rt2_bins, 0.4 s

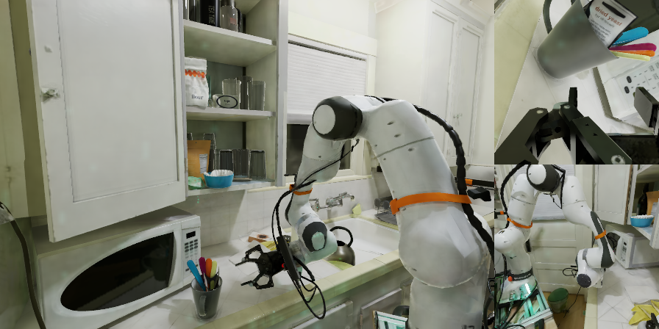R 502 -135 92, 81 52 -28, 51 -38 77, 60. Camera 179 560 541, 39 -91 -10, -92 -39 0

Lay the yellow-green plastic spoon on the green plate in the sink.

0 131 128 137 76 97 140 159
